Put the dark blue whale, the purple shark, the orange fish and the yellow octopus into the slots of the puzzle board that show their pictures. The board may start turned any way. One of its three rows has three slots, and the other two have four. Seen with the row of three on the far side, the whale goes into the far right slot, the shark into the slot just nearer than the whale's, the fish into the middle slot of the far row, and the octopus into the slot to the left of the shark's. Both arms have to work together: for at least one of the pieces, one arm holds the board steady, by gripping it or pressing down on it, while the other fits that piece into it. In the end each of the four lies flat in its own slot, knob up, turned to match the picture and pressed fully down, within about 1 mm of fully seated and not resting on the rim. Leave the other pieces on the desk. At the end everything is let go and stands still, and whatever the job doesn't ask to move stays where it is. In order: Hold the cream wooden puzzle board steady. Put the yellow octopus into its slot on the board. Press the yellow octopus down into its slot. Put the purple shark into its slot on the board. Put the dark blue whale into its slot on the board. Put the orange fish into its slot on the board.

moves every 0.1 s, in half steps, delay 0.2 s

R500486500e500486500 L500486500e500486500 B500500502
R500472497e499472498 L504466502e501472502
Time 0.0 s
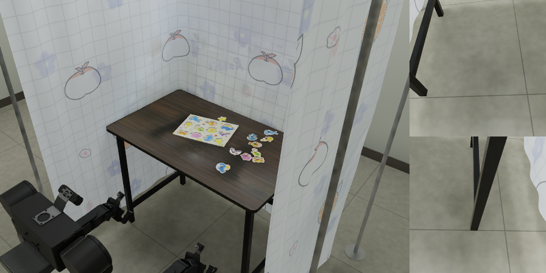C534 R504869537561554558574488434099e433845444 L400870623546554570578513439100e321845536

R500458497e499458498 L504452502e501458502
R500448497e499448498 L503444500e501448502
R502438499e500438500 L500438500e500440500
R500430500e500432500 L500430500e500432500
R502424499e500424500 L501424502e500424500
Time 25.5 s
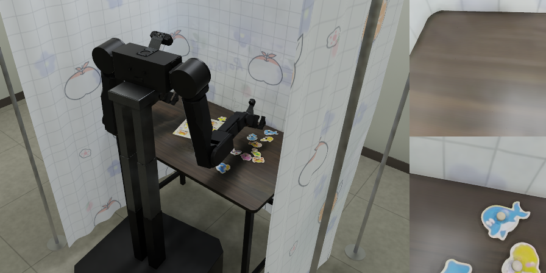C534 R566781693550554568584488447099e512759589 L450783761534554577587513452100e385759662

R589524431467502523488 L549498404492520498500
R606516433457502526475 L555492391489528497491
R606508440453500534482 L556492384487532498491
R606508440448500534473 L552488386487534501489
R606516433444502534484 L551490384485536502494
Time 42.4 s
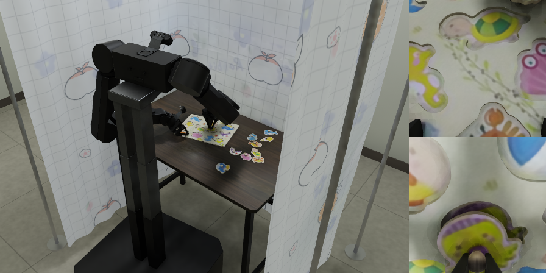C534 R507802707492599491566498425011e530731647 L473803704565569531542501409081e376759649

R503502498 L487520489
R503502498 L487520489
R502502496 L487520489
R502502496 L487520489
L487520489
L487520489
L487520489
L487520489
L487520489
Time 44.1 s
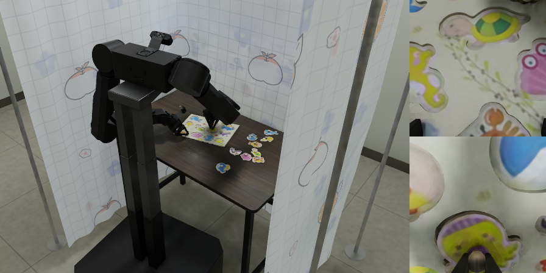C534 R509802707493599491567498425011e530731647 L473803704565569531542501409081e376759649

L485520490
L487520489
L487520489
L487520489
L487520489
L487520489
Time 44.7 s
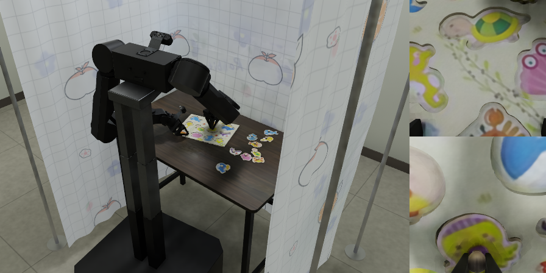C534 R509802708493599491567498425011e530730647 L473803704565569531542501409081e376759649

L487520489
L487520489
L487520489
L487520489
L485520490
R499502498500500500509 L487520489
R498506497 L487520489
R498510497 L487520489
R499512494 L487520489
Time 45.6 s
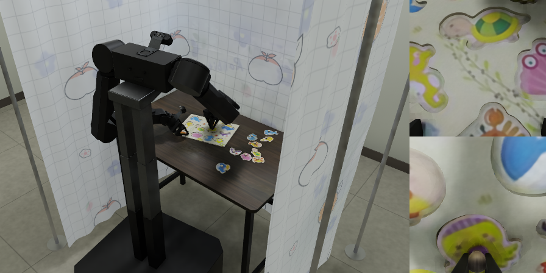C534 R509803708493599491566498425011e530730647 L473803704565569531542501409081e376759649

R500510496500500500521 L487520489496500505500
R501508495500500500521 L486520488496500505500
R493506492499500503513 L486520488496500505500
R488502496 L487520489496500505500
R487502494 L487520489496500505500
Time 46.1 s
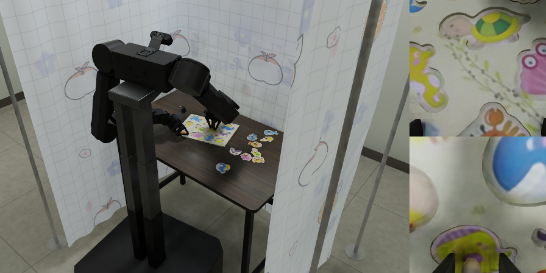C534 R511804708495599491565497424030e529730647 L473803704565569531542501409081e376759649

R487502494 L487518489496500505500
R489502493 L487520489496500505500
R492502495 L487518489
R493500497 L486520488496500505500
R496500498 L487520489
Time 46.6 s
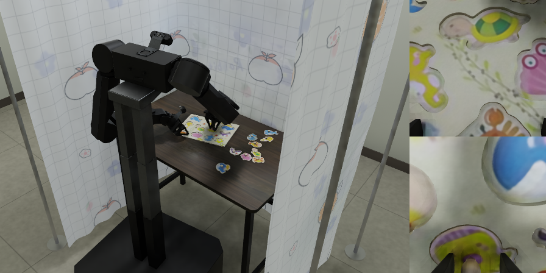C534 R510804708494599491565497424031e529731647 L473803704565569531542501409081e376759649

R498500497 L487520489496500505500
L486520488496500505500
L487520489496500505500
L487520489496500505500
L486520488496500505500
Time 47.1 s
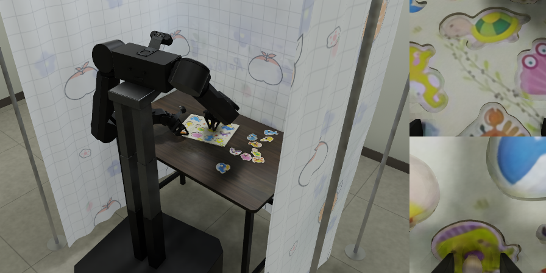C534 R509804707494599491566498425031e529731647 L473803704565569531542501409081e376759649

L487518489496500505500
L487520489496500505500
L487520489496500505500
L487520489496500505500
L487520489496500505500
R500494500 L487520489496500505500
R500488500 L487518489
R500466500 L487520489496500505500
R501444502 L487520489496500505500
R521436478507492496506 L487520489496500505500
R543432455510490494506 L486520488496500505500
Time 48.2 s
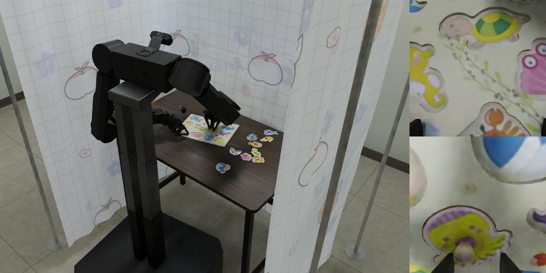C534 R509802704491599488564497423031e532731644 L473803704565569531542501409081e376759649

R565450423512488493510 L487520489496500505500
R566470404514486492508e591478400 L487520489496500505500
R554486388511484495512e579482387 L487520489496500505500
R544496375506482499508 L487520489496500505500
R546494390507486496505 L487520489496500505500
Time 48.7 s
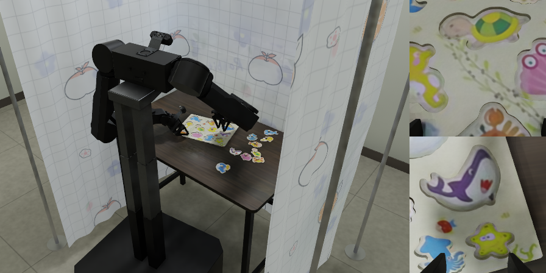C534 R522792687497600495569498427043e550726627 L473803704565569531542501409081e376759649

R545492400508488498500 L487520489496500505500
R539494429510492497500 L487520489496500505500
R533502438508496498500 L487518489
R514514468504496500500 L485518490496500505500
R506520487 L487518489
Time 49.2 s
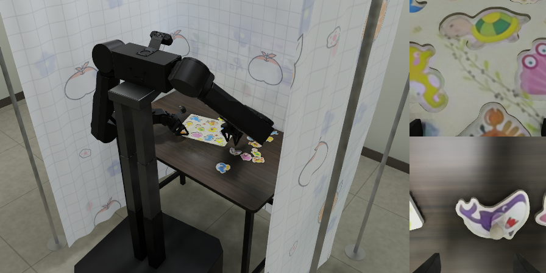C534 R534794660500600498576499435049e561723600 L473803704565569531542501409081e376759649

R501514506 L487520489
R501506506 L487518489
R502504508 L487520489496500505500
R501502509 L487520489
R501502509 L487518489
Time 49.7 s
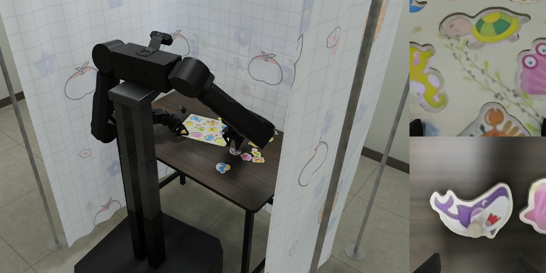C534 R535796655500600499577500436049e561723594 L473803704565569531542501409081e376759649

R501502509 L487518489496500505500
R501502509 L487520489
R498500508 L487518489
R495500508 L487520489496500505500
R497498507 L487520489496500505500
R499498505 L487520489496500505500
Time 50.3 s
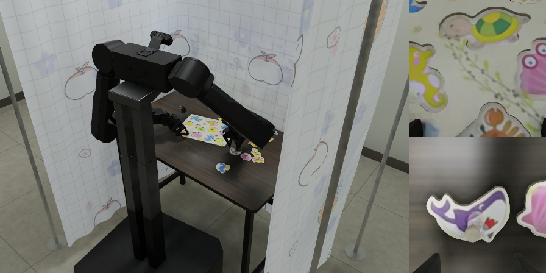C534 R536797656500600499576499436049e561724594 L473803704565569531542501409081e376759649

R500498504 L487520489496500505500
L487520489496500505500
L487520489496500505500
L487518489496500505500
L487518489496500505500
R501510502 L487520489
R503518501 L487518489
R503520501 L487520489
R500520496 L487518489
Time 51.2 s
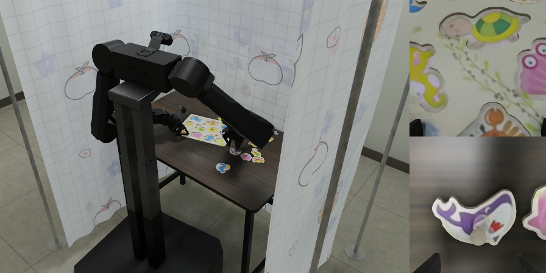C534 R536798657500600500577500436049e561724594 L473803704565569531542501409081e376759649

R498522492 L487520489
R494524490 L487520489496500505500
R497522490 L487520489496500505500
R497520490 L487520489496500505500
R497512490 L487520489496500505500
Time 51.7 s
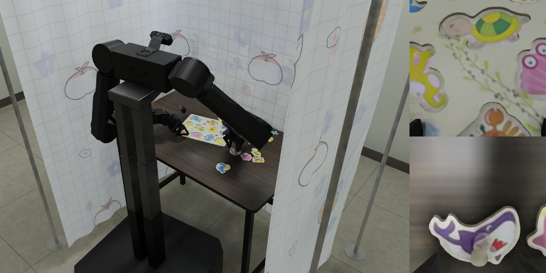C534 R536802658501600501577500436049e559726595 L473803704565569531542501409081e376759649

R497508490 L487520489496500505500
R495504491 L487518489496500505500
R495504491 L487520489496500505500
R496504493 L487518489
R496504493 L487520489496500505500
R496504493 L487520489
R498502497 L487518489496500505500
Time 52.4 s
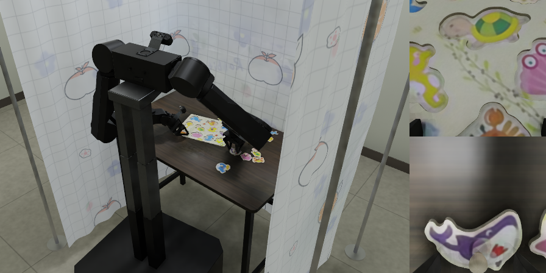C534 R536803658500600500577500436049e559726595 L473803704565569531542501409081e376759649

L487520489496500505500
L487520489
L487520489496500505500
L487520489496500505500
L487520489496500505500
R500500500501500502460 L487518489
R500500500501500502460 L487520489496500505500
R502500496500500500464 L487518489
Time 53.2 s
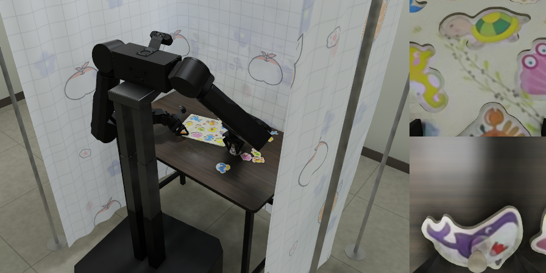C534 R536804657500600500577500436043e559727595 L473803704565569531542501409081e376759649

R502502496499500498485 L487520489
R501502497499500498490 L485518490
R500500496500500500490 L487518489
R501500497500500500490 L487520489496500505500
R499478498 L487518489
R497454499498498501490 L487520489496500505500
R486436539501488502490 L487520489
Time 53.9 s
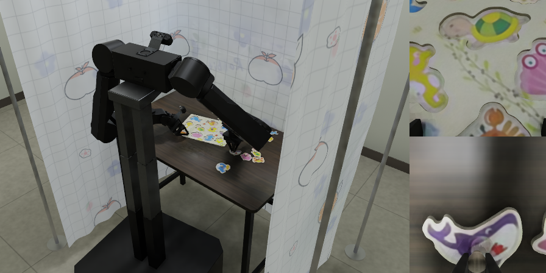C534 R536803657499600500576500435011e559726595 L473803704565569531542501409081e376759649

R484428578503482501490 L485520490496500505500
R476442622504478502490 L487518489
R453468641501472506490 L487520489496500505500
R455492633498476504490 L487520489
R474498619497482502490 L487520489496500505500
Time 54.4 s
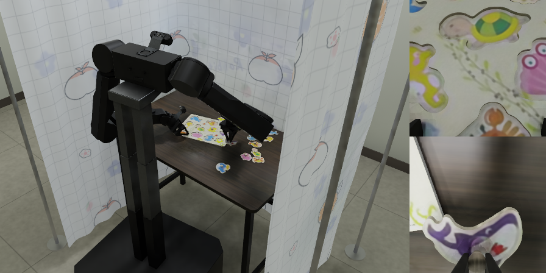C534 R529793668494600495583502444011e560722607 L473803704565569531542501409081e376759649

R495508596496488500490 L487520489496500505500
R505518581496492498490 L485520490496500505500
R517522551e484482554 L487520489496500505500
R521520531e493482535 L487520489496500505500
R529502520 L487520489496500505500
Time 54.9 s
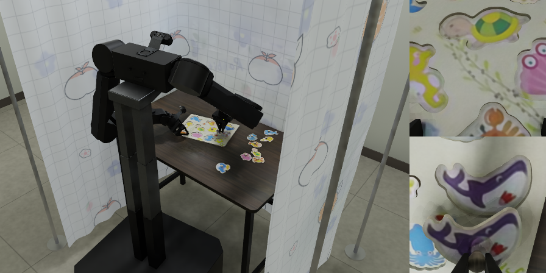C534 R521797691491599490591504458011e552723630 L473803704565569531542501409081e376759649

R516492518 L487518489
R504486518 L487520489
R503484520 L487518489
R504484518 L487518489
R504484518 L487520489
R502488515 L487520489
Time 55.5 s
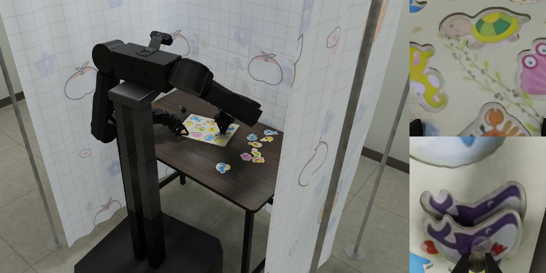C534 R523800692492599489590503457011e551722633 L473803704565569531542501409081e376759649

R501494506 L487518489
L487520489
L487520489
L487518489
L487520489
L487520489
L487518489
L487518489
R504504502500498500490 L487518489
R506508506500494500490 L487518489
R507512503 L485520490
